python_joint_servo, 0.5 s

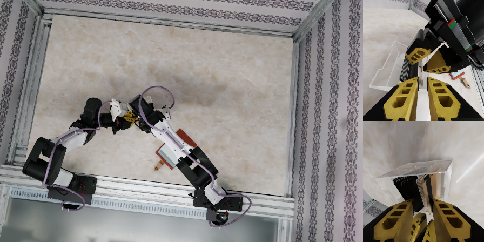R joints 46 115 83 -35 -2 119, 310 42 63, 24 31 -92, -91 -26 -33, 29. L joints -15 95 31 25 50 9, 289 81 73, 24 -87 -42, -84 -40 36, 13. Camera 55 -150 1451, 18 2 -98, 11 -99 0
right.servo_j([0.806, 2.000, 1.451, -0.614, -0.037, 2.078])
right.gripper.move(0.029)
left.servo_j([-0.257, 1.665, 0.539, 0.437, 0.879, 0.159])
left.gripper.move(0.013)

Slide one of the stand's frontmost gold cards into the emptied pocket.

right.servo_j([0.806, 2.002, 1.441, -0.599, -0.042, 2.072])
right.gripper.move(0.030)
left.servo_j([-0.260, 1.659, 0.540, 0.407, 0.868, 0.154])
left.gripper.move(0.014)
